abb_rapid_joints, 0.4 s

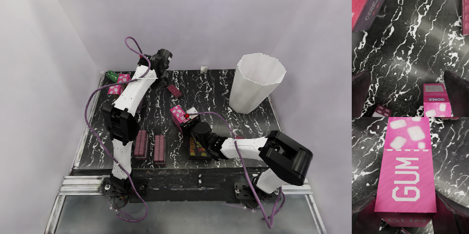R joints 55 96 39 38 20 3, 301 25 111, 79 53 -30, 57 -82 7, 54. L joints -24 121 128 -74 -28 -46, 448 185 210, 48 31 -82, 50 -86 -3, 92. Camera -103 45 850, 51 4 -86, 3 -100 -2
T_ROB_R: MoveAbsJ [54.8,95.8,38.9,38.4,20.1,2.8], vmax, fine, tool0;
T_ROB_R: g_MoveTo 53.8;
T_ROB_L: MoveAbsJ [-23.6,120.9,127.5,-74.2,-27.7,-46.1], vmax, fine, tool0;
T_ROB_L: g_MoveTo 92.1;

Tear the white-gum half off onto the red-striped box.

T_ROB_R: MoveAbsJ [63.2,94.6,48.3,35.2,32.1,5.5], vmax, fine, tool0;
T_ROB_R: g_MoveTo 13.0;
T_ROB_L: MoveAbsJ [-31.0,115.9,118.6,-73.9,-30.6,-53.9], vmax, fine, tool0;
T_ROB_L: g_MoveTo 92.6;
